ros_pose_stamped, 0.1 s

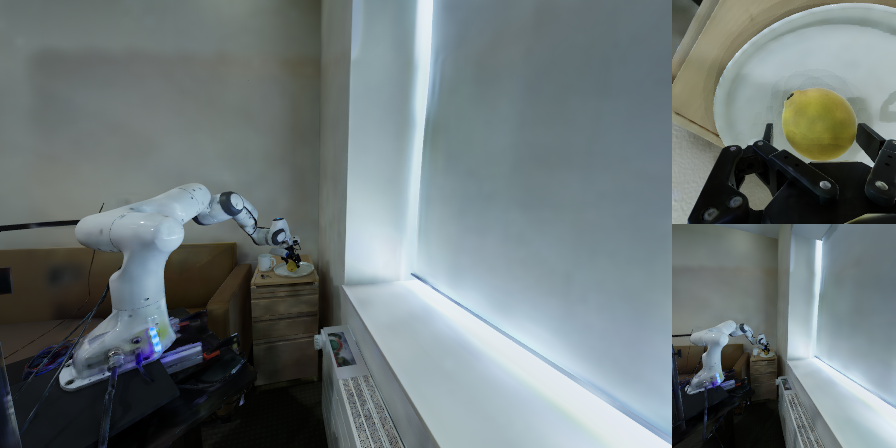R 791 275 373, 34 3 -94, -10 99 -1, 89. Camera -115 -781 835, 78 61 -13, 61 -79 0
pose: {position: {x: 0.7905, y: 0.2749, z: 0.3733}, orientation: {x: -0.052, y: 0.984, z: 0.005, w: 0.171}}
gripper: {position: 0.0888}

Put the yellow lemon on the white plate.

pose: {position: {x: 0.7666, y: 0.2734, z: 0.4344}, orientation: {x: -0.051, y: 0.984, z: 0.007, w: 0.171}}
gripper: {position: 0.0884}
